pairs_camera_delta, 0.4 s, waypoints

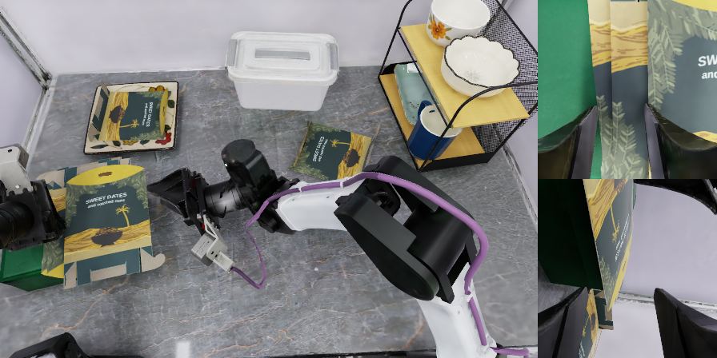R -196 36 658, -96 28 6, -19 -45 -87, 56. L -392 81 639, -14 -15 98, 97 -21 11, 37. Camera 707, -1 -49 -87

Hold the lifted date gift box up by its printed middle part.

R: position x=-33 y=+21 z=+4 rotation rx=-1.5 ry=-5.6 rz=+2.8 grip=+1 | L: position x=+21 y=-29 z=-59 rotation rx=+4.9 ry=+3.2 rz=+6.8 grip=+1
